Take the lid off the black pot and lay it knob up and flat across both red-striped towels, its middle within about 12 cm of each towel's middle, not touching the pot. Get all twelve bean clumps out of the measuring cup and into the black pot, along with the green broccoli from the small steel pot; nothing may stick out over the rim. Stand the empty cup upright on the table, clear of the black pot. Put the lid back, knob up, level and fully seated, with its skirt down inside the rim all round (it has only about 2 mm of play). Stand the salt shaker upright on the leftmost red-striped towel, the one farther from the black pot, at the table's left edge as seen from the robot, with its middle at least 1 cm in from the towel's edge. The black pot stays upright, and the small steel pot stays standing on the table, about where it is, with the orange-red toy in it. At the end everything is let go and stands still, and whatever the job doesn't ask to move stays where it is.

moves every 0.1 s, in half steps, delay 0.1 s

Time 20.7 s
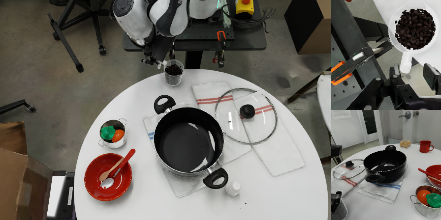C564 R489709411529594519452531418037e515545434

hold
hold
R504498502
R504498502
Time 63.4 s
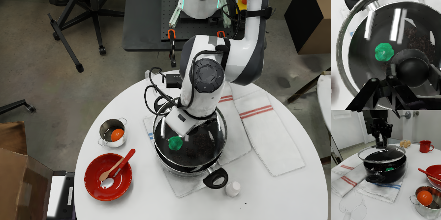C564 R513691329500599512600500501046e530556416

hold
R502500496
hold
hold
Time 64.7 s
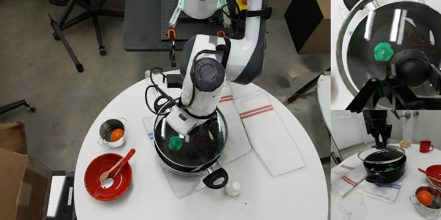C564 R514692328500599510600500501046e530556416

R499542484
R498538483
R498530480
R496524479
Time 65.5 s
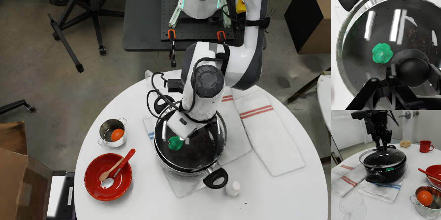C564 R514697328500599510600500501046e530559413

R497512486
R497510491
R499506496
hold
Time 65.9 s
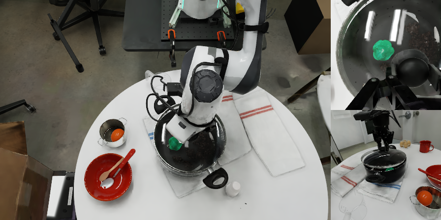C564 R513699326500599510600500501046e530560412

hold
R501496504
R503496506
R501498504
R501500504500500500490
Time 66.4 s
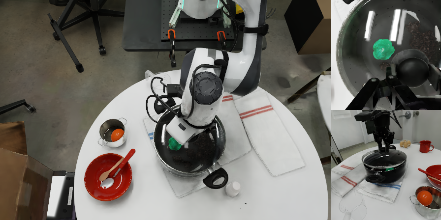C564 R513699325500599510600500501046e530561411

R500504500496500501490
R500508500493500501490
R500512500490500501490
R500516500487500501490
R500520503486500500490
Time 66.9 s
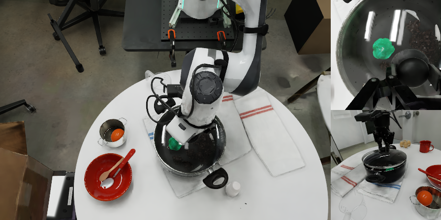C564 R513700325500600509600500500046e530561411

R501520501486500500490
R501516501486500500490
R501514501489500500490
R501508501490498501490
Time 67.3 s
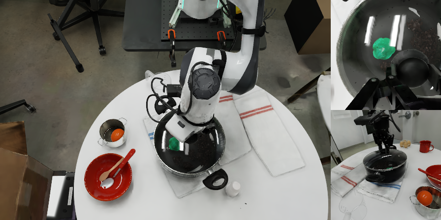C564 R513702325500600504600500499046e529561411

R500506500493498501490
R500504500493498501490
R500504500493498501490
R500502500494498500490
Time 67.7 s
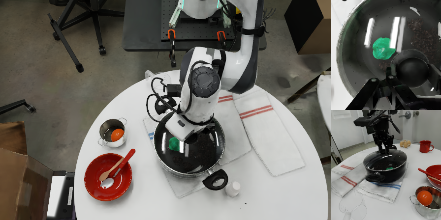C564 R513702325500600503600500499046e529561411

hold
hold
hold
hold
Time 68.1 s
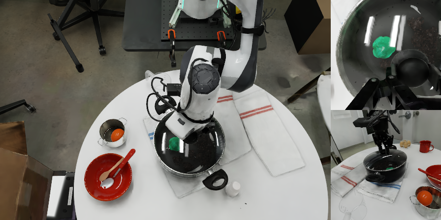C564 R513702325500600501600500500046e529561412

hold
hold
R501502501501500501524
R501502501501500501524
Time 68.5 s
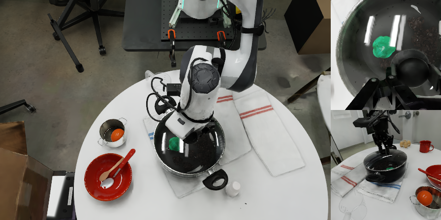C564 R513702325500600501600500500046e529560412

R501502501501500501524
R501504504503500500518
R498504504503500500510
R498504504
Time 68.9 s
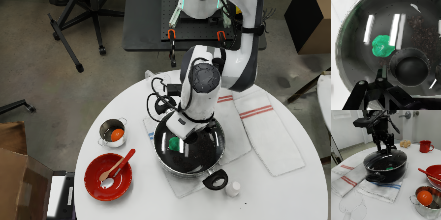C564 R514702325500600500600500501070e529560412

R498504504
R498504504
R498504504
R498502504
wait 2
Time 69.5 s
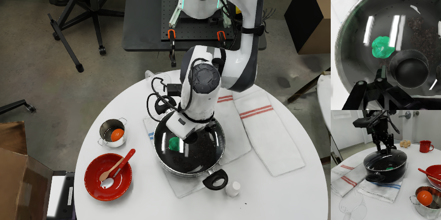C564 R514703325500600501600500501070e529561412

hold
R499480499
R497460497
R507434493501492504500
R517410492504480507500
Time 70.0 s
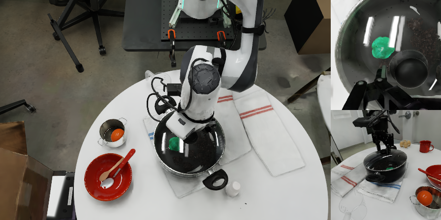C564 R514701325500600502600500501070e530560412

R544422483511454514500
R567444475518432519500
R583472465522414523500
R590492455524406525500
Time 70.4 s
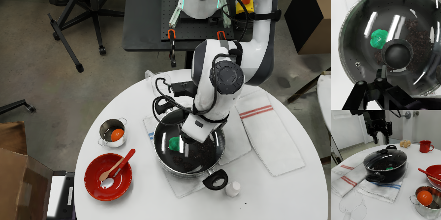C564 R522690323491599508595506530070e534558414

R590508447525402526500
R589516440526400527500
R588518435525398529500
R589516434526398527500
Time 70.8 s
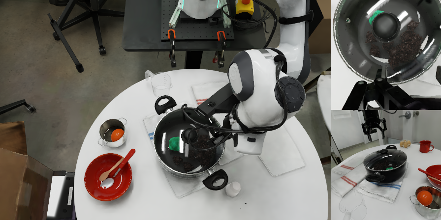C564 R536690317472595512566510574070e542563410

R591518433525398529500
R592522434523398530500
R589540434518402536500
R590558435513404540500
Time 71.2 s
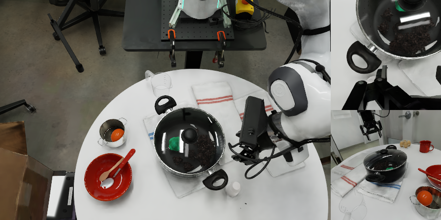C564 R550693310454588503518506598070e551572406

R590588438506406547500
R589612440499408554500
R571624432493416551500
R554628429489422546500
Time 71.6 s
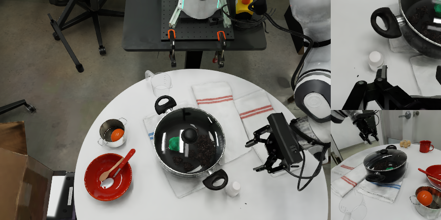C564 R562705304436574480471501596070e563584404

R523594434489448529500
R501558443491470514500
R490528452494486503500
R488510456494492497500
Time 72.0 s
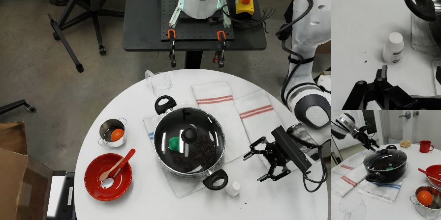C564 R562717299432564465452497588070e570596403

R492506466496494496500
R496510473499494496500
R505514482499494496500
R510516487499494496500
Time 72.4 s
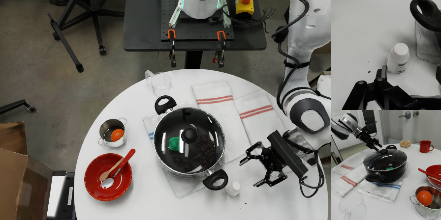C564 R559717294431563464452498588070e569598401

R513516490499494496500
R514514492499494496500
R514512492499494496500
R516512490499494496500
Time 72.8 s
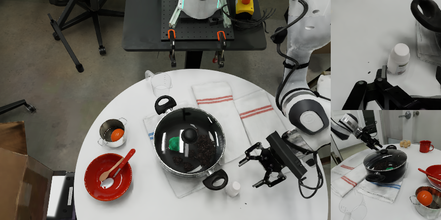C564 R559717294432563463451499587070e568599401

R511510492
R506506494
R503504497
hold
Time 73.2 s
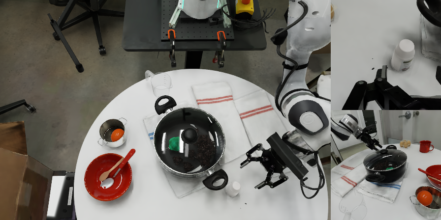C564 R560719293434564462450499586070e568599401

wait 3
R493504498
R487510493
R473524484
R461538477
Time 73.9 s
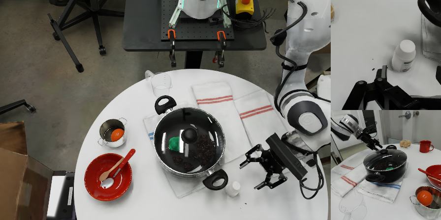C564 R559720293434564462450500586070e568601400

R453546471
R451550466
R460544469
R471538473
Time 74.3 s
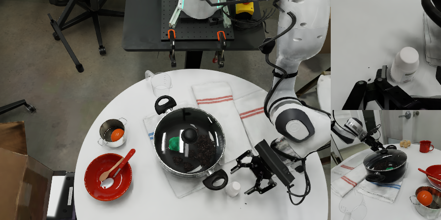C564 R551726289434564462450500587070e565606398

R483526480
R493516484
R499508490
R503502494
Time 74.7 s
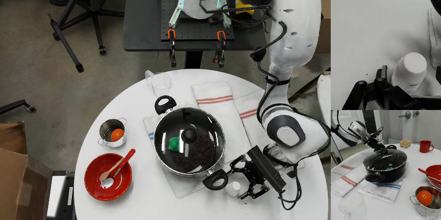C564 R548730287434564462450500587070e563610397

R503500497
hold
R501500499501500501460
R500500500500500500460
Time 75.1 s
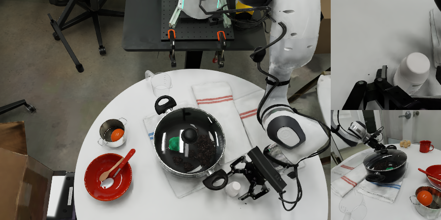C564 R549729286434564461450500586068e563611397

R500502500500500500460
R499502501500500500460
R499500501500500500460
R500500500500500500460
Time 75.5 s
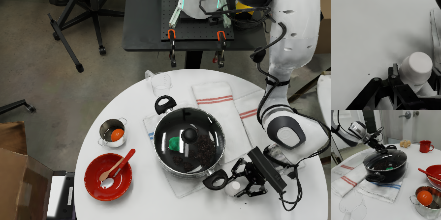C564 R549730286434564461450500586040e563611397

R501500501500500500461
R501500501500500500461
R501500501500500500461
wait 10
R503496503
R507490502
R528484506
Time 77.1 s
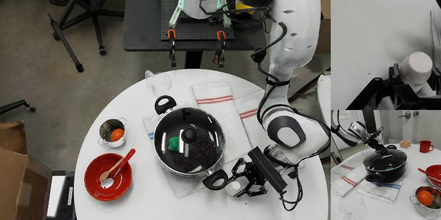C564 R549730286434564461449500586039e564611397

R545478509
R569472520
R581468530
R589462558
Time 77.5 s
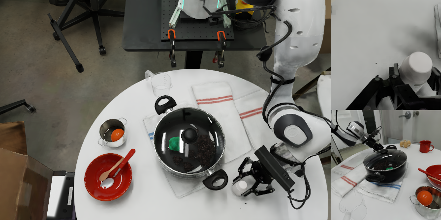C564 R558729287435564459447501585039e567610399

R592460584501506501490
R594458621503508500490
R592454650503508500490
R590450669503508500490
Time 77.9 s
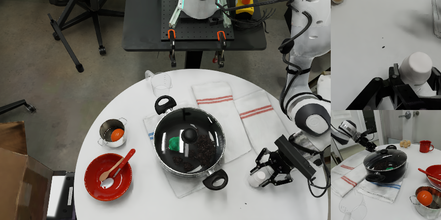C564 R574726298435564459447501585039e575605404

R587444680503508500490
R577450673501508501490
R567458663501508501490
R543486623501508501490
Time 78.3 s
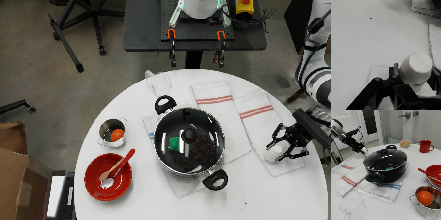C564 R588723318435564459447500585039e582596412

R521514585500508500490
R499524548500506500490e497498497
R490524527500506500490e492506489
R490520513
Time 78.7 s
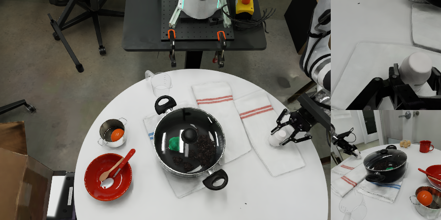C564 R594725330434564460448500585039e586593416

R493516504
R499510501
R503508497
R506504494
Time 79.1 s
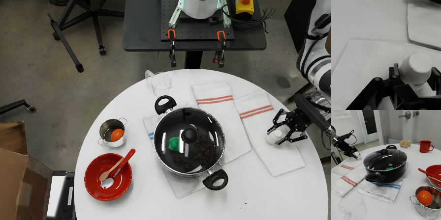C564 R592728332434564462449498586039e586594415

R506500494
R506500494
R506500494
R506500494497502500531
R503500497497502500531
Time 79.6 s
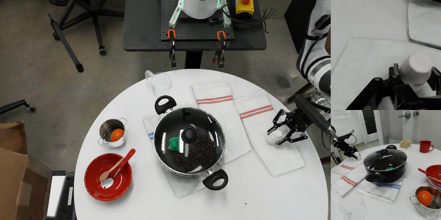C564 R592728331434564461449499586039e586595415

R501500499499502499531
R500498500500502500524
R499496501499502501516
R500496500499500501507
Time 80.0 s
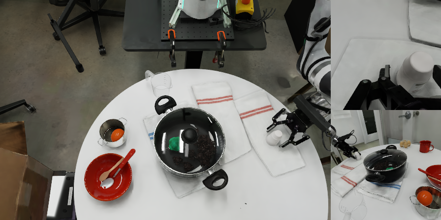C564 R593729331434565462450500587070e585595414

hold
hold
hold
hold
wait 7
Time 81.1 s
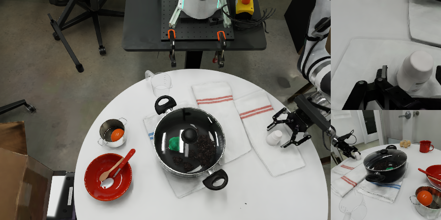C564 R593728331434564461450500586070e585595415

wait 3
R518484513
R538468525
R559448538
R575432547
R566436545
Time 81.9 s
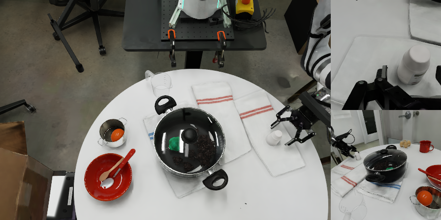C564 R599724334434562459448501585070e587593417

R549448536506504497500
R531462529506504497500
R518474524509504497500
R512480521509504497500
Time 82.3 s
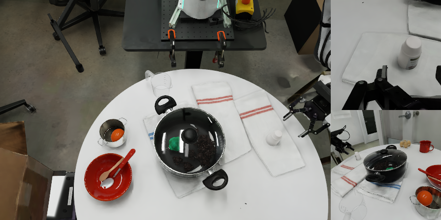C564 R606718337434562458448502586070e589590420

R511482520509504497500
R508484517509504497500
R507486516507502499500
R504488513507502499500
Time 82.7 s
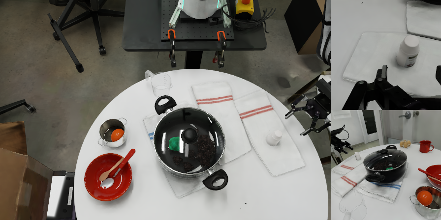C564 R607717338433562459449502586070e589590421

R504490513507502499500
R503490511507502499500
R503490511509502497500
R504492510507502499500
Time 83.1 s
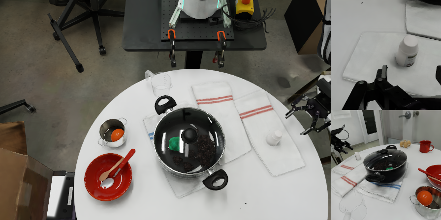C564 R608717339433563460449502586070e589589421

R501494507506500497500
R498498504
R496500501
R496502501
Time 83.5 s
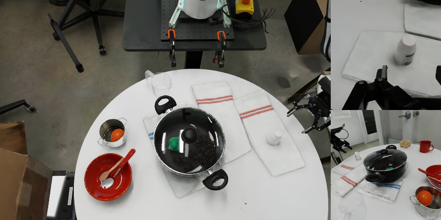C564 R608715340433564461450500586070e588588421

R499504501
R501504501
R503504500
R503502497
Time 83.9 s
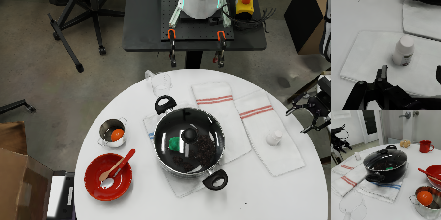C564 R607716340433564462450499587070e588588421

R503502497
R503502497
hold
hold
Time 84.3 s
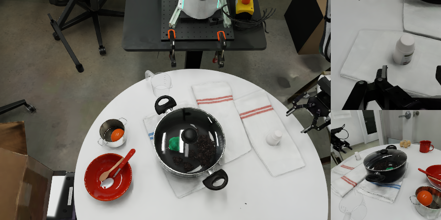C564 R608716340434565462450500586070e588588421

hold
hold
hold
hold
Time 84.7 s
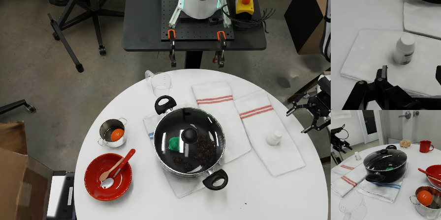C564 R608716340434565462449500586070e588588421

hold
hold
hold
hold
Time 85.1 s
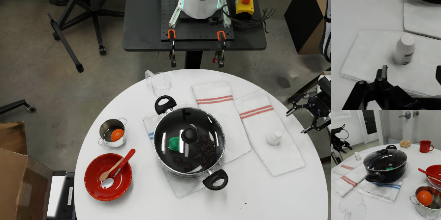C564 R608716340434565462450500586070e588588421

hold
hold
hold
hold
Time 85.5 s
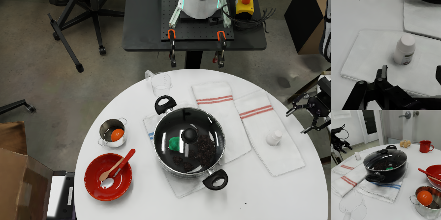C564 R608716340434565462450500586070e588588420

done
